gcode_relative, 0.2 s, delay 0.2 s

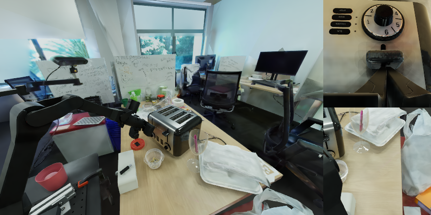R 500 239 121, 72 16 -68, -21 98 0, 0. Camera 297 -275 523, 45 78 -44, 86 -51 -4

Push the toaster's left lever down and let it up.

G91 G1 X0.0 Y0.0 Z11.8
